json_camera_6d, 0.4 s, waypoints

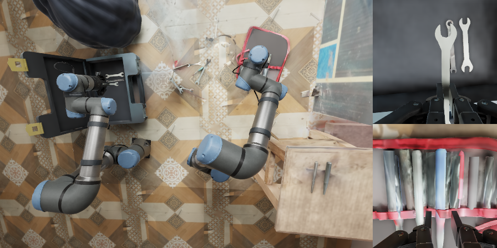R 403 -342 1033, 31 -15 94, -92 -28 26, 25. L -467 -236 1037, 12 -20 97, 1 -98 -20, 9. Camera 1175, -12 20 -97
{"right": {"position": [0.403, -0.342, 1.033], "rotation": [-0.223, 0.949, 0.224, -0.923, -0.280, 0.264], "gripper": 0.025}, "left": {"position": [-0.467, -0.236, 1.037], "rotation": [-0.993, -0.029, 0.112, 0.006, -0.980, -0.198], "gripper": 0.009}}

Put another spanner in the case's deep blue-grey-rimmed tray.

{"right": {"position": [0.403, -0.342, 1.034], "rotation": [-0.223, 0.948, 0.225, -0.923, -0.280, 0.264], "gripper": 0.025}, "left": {"position": [-0.475, -0.256, 1.168], "rotation": [-0.989, 0.064, 0.130, -0.088, -0.978, -0.187], "gripper": 0.000}}
